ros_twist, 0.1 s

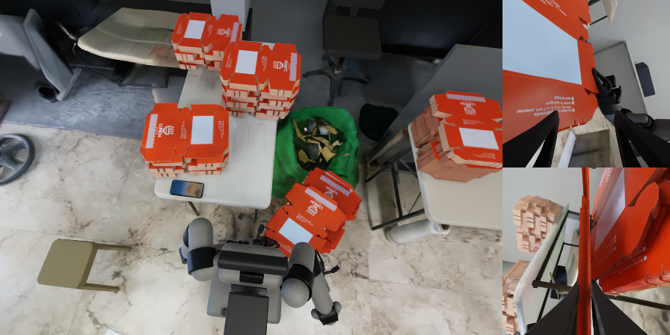R 132 -360 -181, 99 13 -2, 2 -24 -97, 10. L 148 -136 -151, 13 -98 -13, -39 -17 90, 53. Camera -35 14 1244, 41 2 -91, 10 -99 2

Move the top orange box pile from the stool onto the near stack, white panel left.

right_twist: {linear: {x: -0.017, y: 0.022, z: -0.015}, angular: {x: 0.43, y: -0.15, z: -0.57}}
right_gripper: {position: 0.000}
left_twist: {linear: {x: -0.019, y: -0.028, z: -0.021}, angular: {x: 0.00, y: 0.28, z: -0.03}}
left_gripper: {position: 0.054}
